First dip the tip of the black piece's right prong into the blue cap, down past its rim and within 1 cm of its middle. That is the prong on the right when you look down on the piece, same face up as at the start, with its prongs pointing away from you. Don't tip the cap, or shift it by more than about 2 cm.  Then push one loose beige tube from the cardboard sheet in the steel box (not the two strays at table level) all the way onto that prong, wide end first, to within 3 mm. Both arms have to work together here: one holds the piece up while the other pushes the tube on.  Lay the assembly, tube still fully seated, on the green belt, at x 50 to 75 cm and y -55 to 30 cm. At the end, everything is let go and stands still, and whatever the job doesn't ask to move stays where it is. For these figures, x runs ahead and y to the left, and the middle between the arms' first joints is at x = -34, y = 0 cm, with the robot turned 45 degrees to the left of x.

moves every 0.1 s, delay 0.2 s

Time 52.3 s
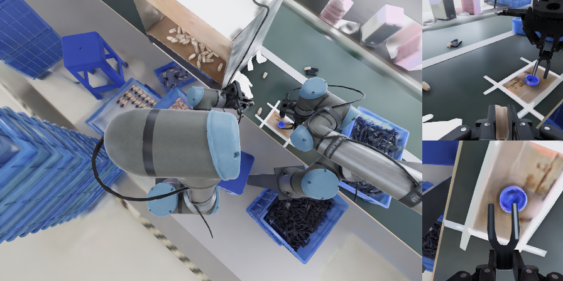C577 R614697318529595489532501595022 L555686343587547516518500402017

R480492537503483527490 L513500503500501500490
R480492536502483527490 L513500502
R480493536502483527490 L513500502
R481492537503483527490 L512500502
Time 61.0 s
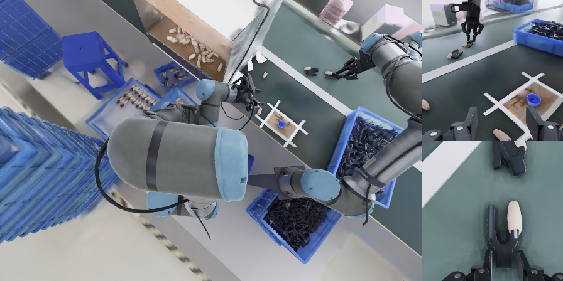C577 R699716405456590504509500600036 L564676345587546517519499402060

R503487500500500500506
R506469500
R509456499
R510453499
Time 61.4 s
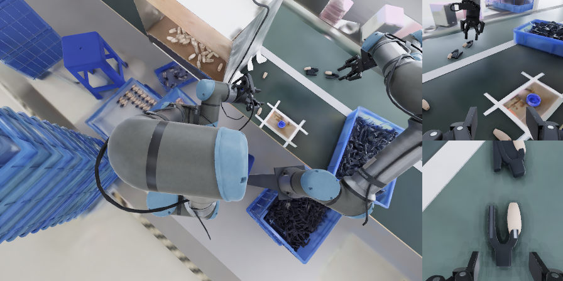C577 R699712405456590503509501600060 L564676345587546517519499402060

R509458499
R507470500
R504478500
R502490500
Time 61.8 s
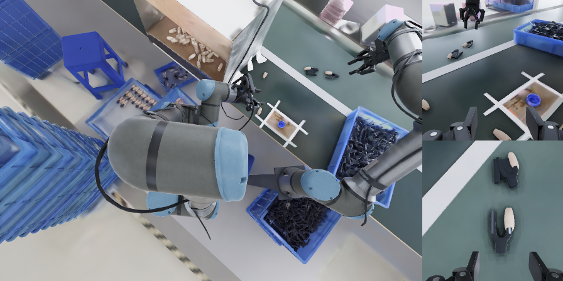C577 R702697404456590503509501600060 L564676345587546517519499402060

R501494500
R501498500
R501498500
hold
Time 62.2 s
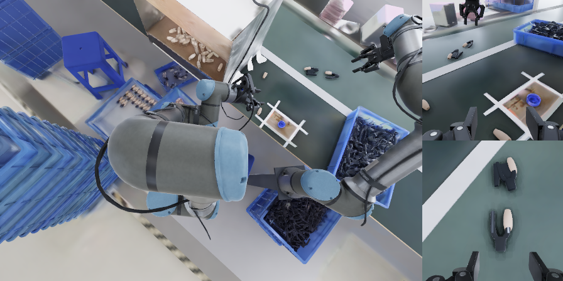C577 R703695404456590503509501600060 L564676345587546517519499402060

hold
hold
hold
hold
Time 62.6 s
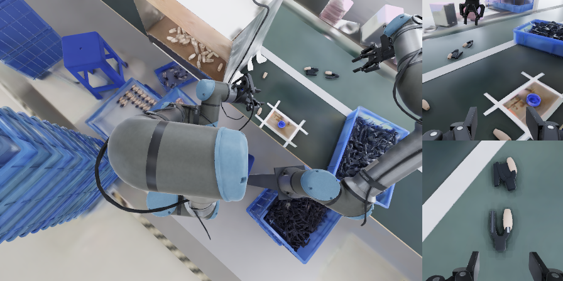C577 R703694404456590504509500600060 L564676345587546517519499402060

hold
hold
hold
hold
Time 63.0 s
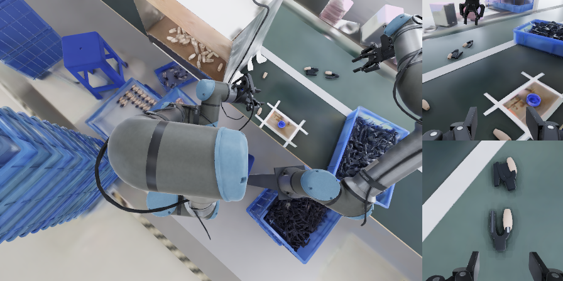C577 R703694404456590504509500600060 L564676345587546517519499402060

hold
hold
hold
hold
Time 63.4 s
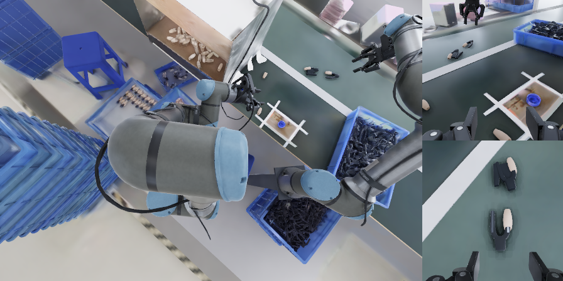C577 R703694404456590504509500600060 L564676345587546517519499402060

done
